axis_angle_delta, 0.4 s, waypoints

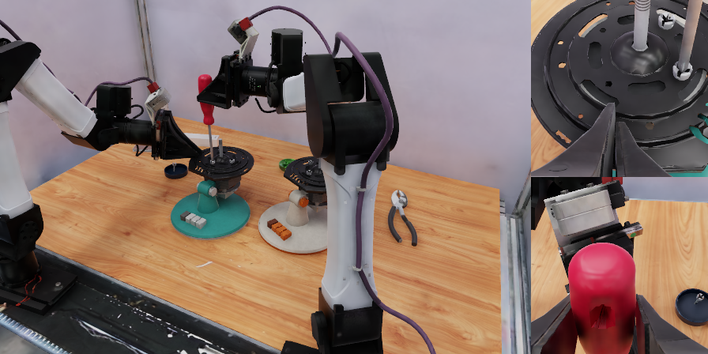R 350 73 298, -1 100 -1, 100 1 -5, 28. L 360 122 146, 38 -92 -13, -92 -38 -2, 0. Camera -369 -308 585, 81 28 -52, 33 -94 1

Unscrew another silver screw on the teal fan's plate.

right position: -0.6 -0.4 0.7; rotation: 0.00 -0.16 0.99 12.7; gripper: 0.0
left position: 0.0 0.0 0.0; rotation: 0.29 0.84 0.46 0.1
